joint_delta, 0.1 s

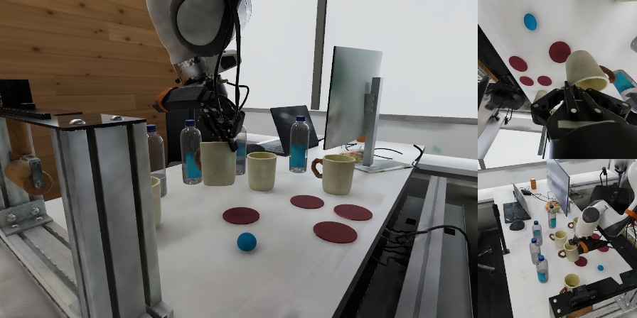R joints 6 19 -6 -115 -29 124 111, 571 -80 170, -11 -41 -90, 99 -5 -10, 10. Camera 169 416 303, 59 -77 -25, -79 -61 0

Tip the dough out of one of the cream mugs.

R541581457539352567617491
